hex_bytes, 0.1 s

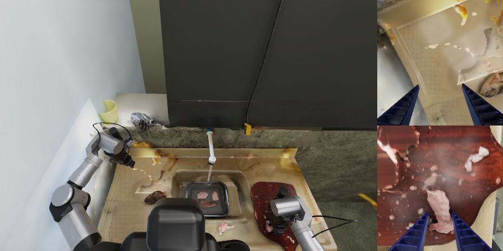R 470 1088 303, 17 99 -1, -5 0 -100, 41. L -341 954 591, 7 97 23, 95 1 -32, 76. Camera 1123, 1 72 69, 100 -2 0

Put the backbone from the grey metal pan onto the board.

8077F37448037FF7F7935800800800800800800448
